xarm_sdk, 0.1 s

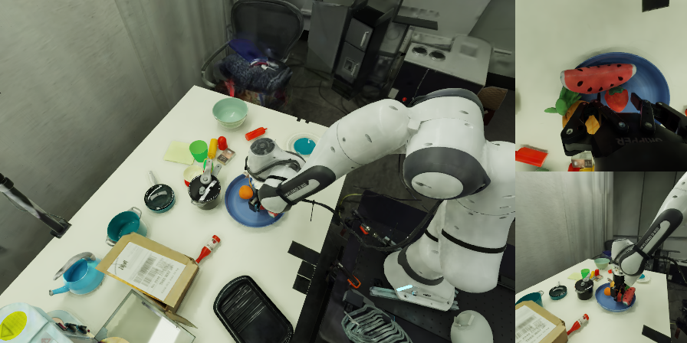R 542 -7 36, -2 -1 -100, 17 98 -2, 70. Camera 349 433 955, 25 -51 -83, -90 -44 0
arm.set_servo_cartesian([542.4, -7.4, 36.0, -179.0, -1.1, 170.1])
arm.set_gripper_position(679)

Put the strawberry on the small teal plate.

arm.set_servo_cartesian([544.1, -6.5, 25.6, -180.0, 0.0, 169.6])
arm.set_gripper_position(672)
